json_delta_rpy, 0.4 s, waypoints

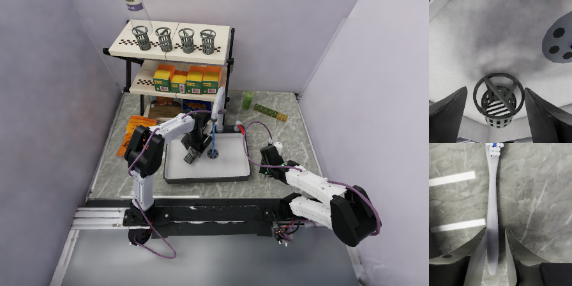R 218 -251 18, 59 -12 -80, -20 -98 0, 24. L 303 105 50, 5 -4 -100, -57 -82 0, 74. Camera -131 33 864, 51 -3 -86, -3 -100 2

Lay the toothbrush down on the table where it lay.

{"right": {"position": {"x": 0.4, "y": -0.6, "z": 0.5}, "rotation": {"roll": -0.1, "pitch": -0.6, "yaw": 0.1}, "grip": 0.27}, "left": {"position": {"x": -9.9, "y": 5.2, "z": 5.6}, "rotation": {"roll": 1.9, "pitch": 2.7, "yaw": 0.7}, "grip": 0.86}}
